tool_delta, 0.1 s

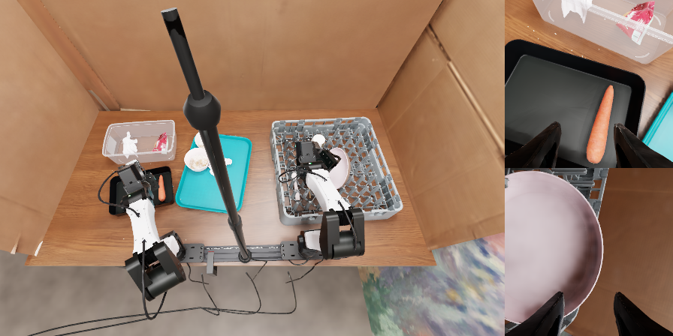R 339 807 471, 81 41 42, 34 -91 22, 35. L -415 858 404, -33 73 60, 85 -4 52, 42. Camera 1018, 1 88 48, 100 -1 0

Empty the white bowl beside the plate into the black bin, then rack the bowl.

R475521477506502538501 L524563516477502509493
